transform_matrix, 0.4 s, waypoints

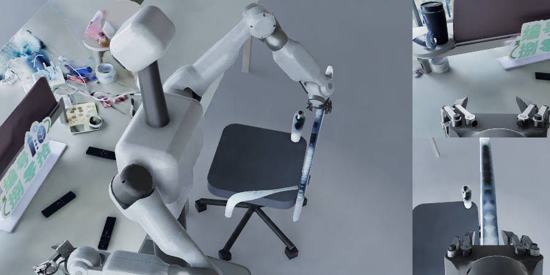R -435 -618 265, 0 -53 -85, -100 -1 0, 52. L 300 327 229, 78 -23 -58, -28 -96 0, 89. Camera -525 1119 1811, 22 -67 -71, -95 -31 0
right matrix: 0.007 -1.000 0.001 -0.435 -0.847 -0.006 -0.532 -0.618 0.532 0.003 -0.847 0.265; gripper: 0.052
left matrix: 0.559 -0.276 0.782 0.300 -0.157 -0.961 -0.227 0.327 0.814 0.004 -0.581 0.229; gripper: 0.089

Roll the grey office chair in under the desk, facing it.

right matrix: 0.006 -1.000 0.002 -0.435 -0.847 -0.006 -0.531 -0.624 0.531 0.001 -0.847 0.248; gripper: 0.049
